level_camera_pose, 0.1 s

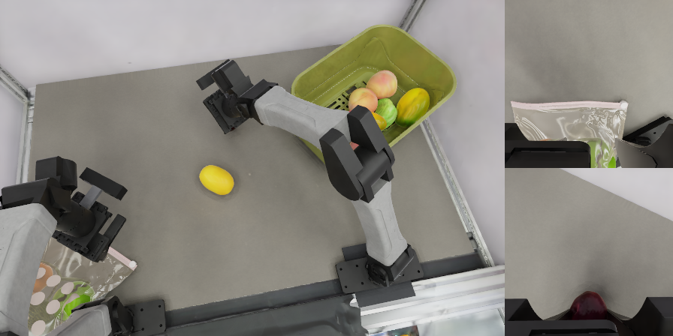R -56 785 460, -40 81 43, 75 1 67, 47. L -354 729 105, 0 100 -1, 89 -1 -46, 72. Camera 826, 1 92 38, 100 -1 0
R486696365460581543575501567047 L411682276500600499589499454072

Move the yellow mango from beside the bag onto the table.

R487699364463583542575500566003
